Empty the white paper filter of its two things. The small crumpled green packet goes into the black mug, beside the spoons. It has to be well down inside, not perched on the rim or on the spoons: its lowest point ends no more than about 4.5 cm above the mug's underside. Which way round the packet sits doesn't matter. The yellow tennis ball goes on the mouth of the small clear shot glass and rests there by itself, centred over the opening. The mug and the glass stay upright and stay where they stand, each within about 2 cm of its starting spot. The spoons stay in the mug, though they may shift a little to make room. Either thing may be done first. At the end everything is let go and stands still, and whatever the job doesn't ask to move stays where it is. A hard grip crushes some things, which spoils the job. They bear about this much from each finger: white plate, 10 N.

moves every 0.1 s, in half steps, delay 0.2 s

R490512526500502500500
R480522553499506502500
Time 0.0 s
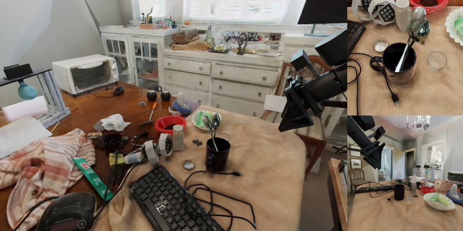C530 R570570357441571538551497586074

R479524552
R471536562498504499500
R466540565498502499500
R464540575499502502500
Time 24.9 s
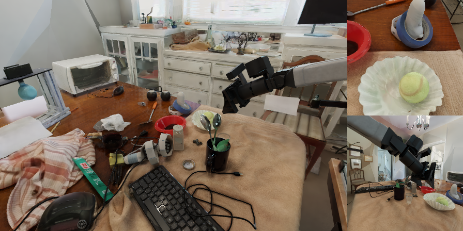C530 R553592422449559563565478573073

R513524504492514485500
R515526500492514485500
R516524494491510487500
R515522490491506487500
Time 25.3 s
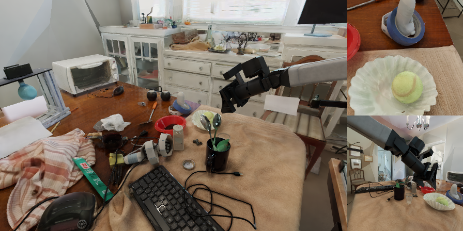C530 R553593426454560566569477569073

R517518486491504489500
R514516487493502490500
R513516485492502491500
R512516487492502491500
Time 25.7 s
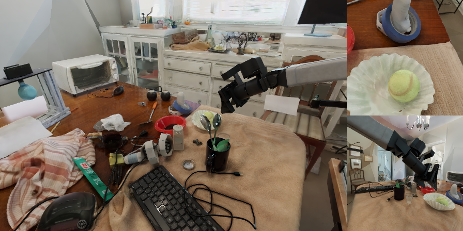C530 R553594426456561566570477568073

R512514489494502492500
R507510492495500494500
R504506495
hold
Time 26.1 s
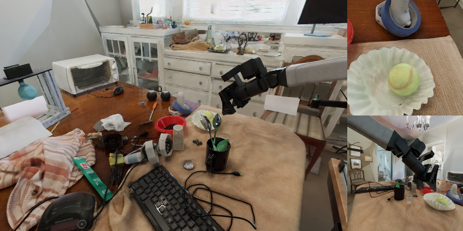C530 R555596425459564565570476568073

hold
hold
hold
hold
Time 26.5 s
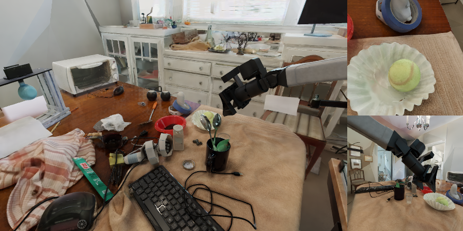C530 R555596424459565564570476568073

hold
R482508518505502497500
R465518536509506496500
R450528550512508493500
R446536555515510492500
R461524547513510491500
R466520551515510492500
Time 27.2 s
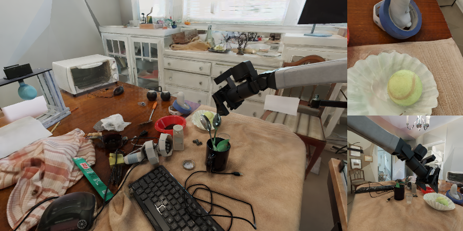C530 R547601431462563568570472565073

R465516554517512490500
R471514548515510492500
R475530543512508489500
R483542537508508486500
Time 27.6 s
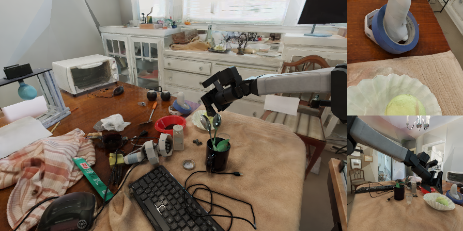C530 R539604440467558575574466559073

R490536533506506485500
R506542523502504486500
R515542513498502487500
R516534511499500489500
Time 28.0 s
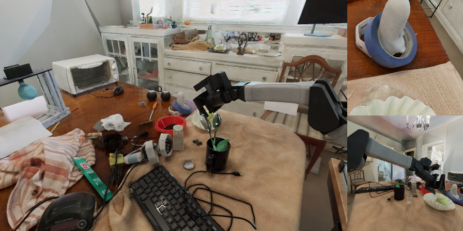C530 R535609445470555578575463555073

R515530513500500492500
R516528511500498494500
R515526513
R513528512
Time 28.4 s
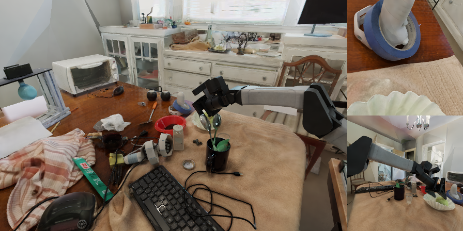C530 R536614446472557577573461556073

R515532513
R516538515
R516540517
R514536517
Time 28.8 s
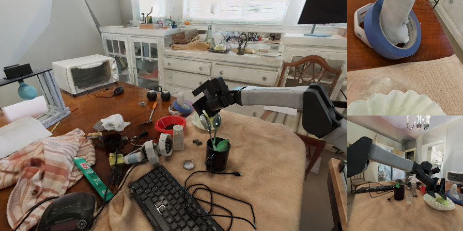C530 R536615446472558577573461556073

R513530514
R509524511
R507520510
R507518512
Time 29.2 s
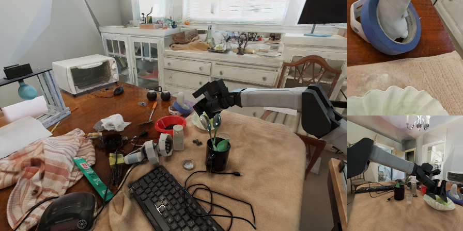C530 R537617446473558577573460556073

R507518510
R508518509
R505514506
R499504504
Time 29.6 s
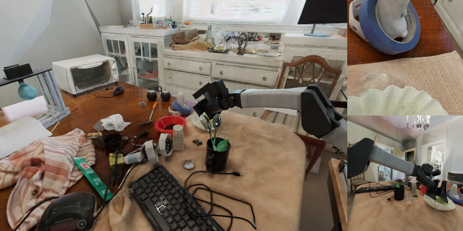C530 R538619447474558577573459556073

R496496501
R494494498
R496496499
R499498498
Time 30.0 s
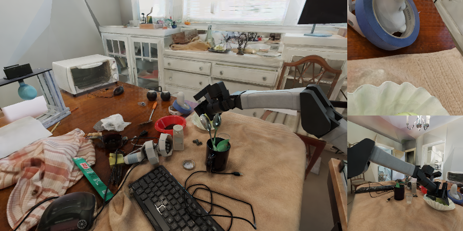C530 R538620448473558577572459556073

R499498498
R499498498
hold
R499498498
hold
R498498499498502499495
R500498500498502499495
R500498500498502499492
R503500497498500499492
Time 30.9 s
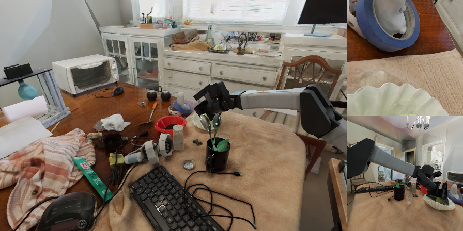C530 R538619449473557577572459556065

R501500496498500499492
R503502497498500499492
R501502496498500499495
R503502497498500499495
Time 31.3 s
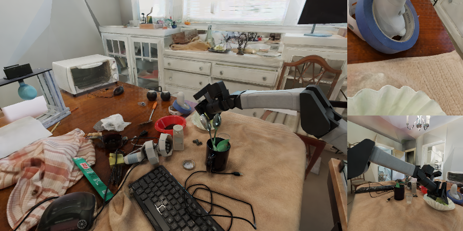C530 R538619449473557577572459556060

R503478497502500501506
R503454497508500502500
R504426495509506511500
R506398495511510520500
R507372498511518534500
